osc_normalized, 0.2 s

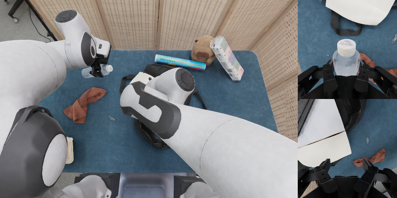R 414 53 176, 16 45 -88, -69 69 22, 75. L 559 250 154, 2 -7 -100, -100 7 -3, 50. Camera 148 -8 853, 36 2 -93, 6 -100 0

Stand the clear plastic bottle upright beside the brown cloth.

[-0.019, 0.117, -0.007, 0.108, -0.091, 0.183, -0.75, -0.149, 0.016, 0.040, -0.233, 0.011, 0.017, 0.77]
